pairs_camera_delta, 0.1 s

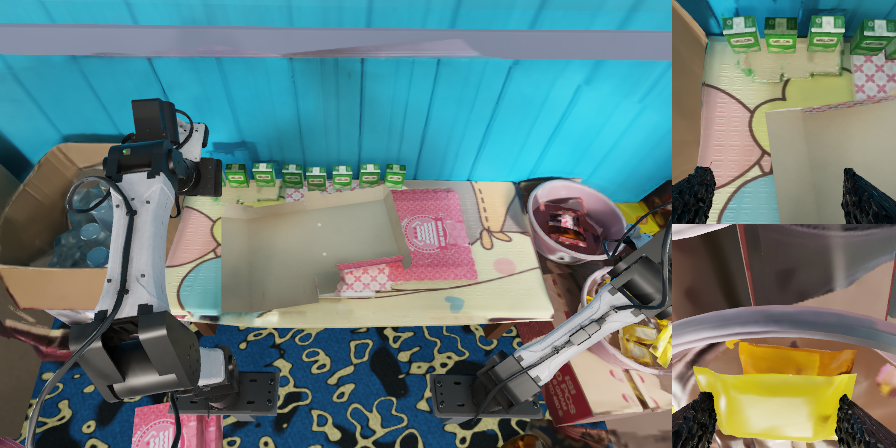R 665 141 893, -3 56 83, 100 6 0, 59. L -260 -84 757, -1 -3 100, 100 2 1, 64. Camera 854, 1 -55 -83

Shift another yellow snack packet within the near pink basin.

R: position x=+2 y=-1 z=+2 rotation rx=+0.3 ry=+0.6 rz=-0.5 grip=-2 | L: position x=+0 y=+0 z=+0 grip=-1
